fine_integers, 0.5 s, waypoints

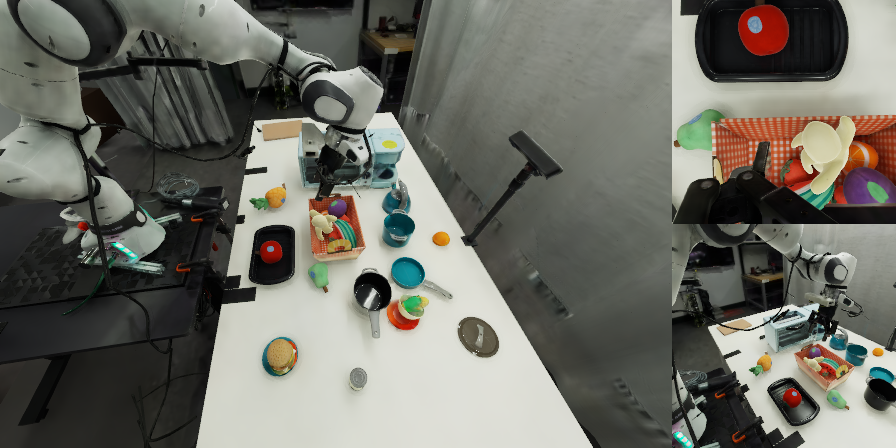R 576 16 256, -40 2 -92, 3 100 1, 89. Camera 549 -558 763, 10 64 -76, 99 -15 0
57562,1560,25554,-448,-27302,-180,8860

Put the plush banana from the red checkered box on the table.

60442,4448,15682,-474,-27216,-359,8860
